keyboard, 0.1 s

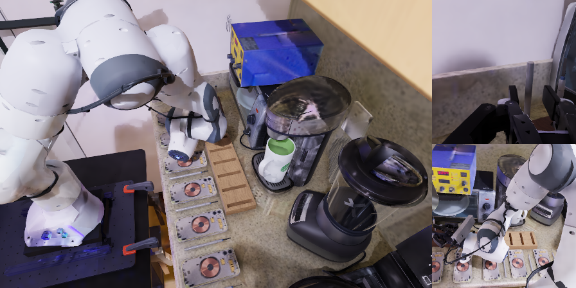R -49 645 855, 20 0 98, 98 0 -20, 31. Camera 749, 0 75 66, 100 0 0

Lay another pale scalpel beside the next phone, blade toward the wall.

> d1 x31
